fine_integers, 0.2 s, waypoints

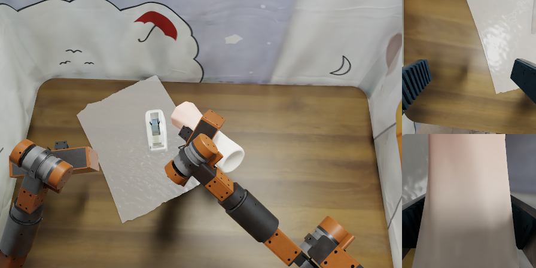R 463 -18 150, 61 -18 -77, 64 -46 61, 60. L 361 301 157, 24 5 -97, 16 -99 -1, 88. Camera 59 -18 1055, 41 1 -91, 4 -100 0
46310,-1820,15002,22522,12544,6418,6027,36123,30057,15683,-30821,-2529,-3830,8774

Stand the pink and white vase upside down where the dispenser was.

49650,-12036,15912,20224,13794,2460,1948,36043,30255,15674,-30781,-2585,-3605,8800
